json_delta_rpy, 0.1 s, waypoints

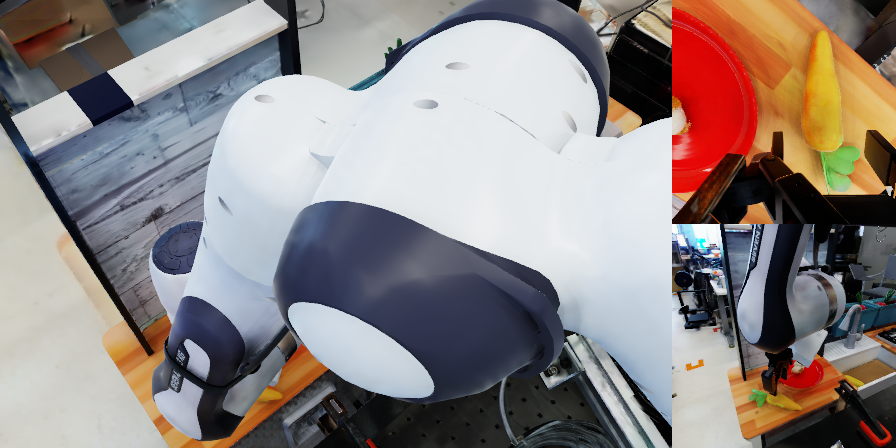R 511 207 181, 2 2 -100, -66 75 0, 63. Camera 154 282 1038, 45 -34 -83, -61 -80 0

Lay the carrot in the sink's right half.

{"arm": {"position": {"x": 0.1, "y": 13.4, "z": -3.3}, "rotation": {"roll": -1.4, "pitch": 1.2, "yaw": -0.8}, "grip": 0.70}}
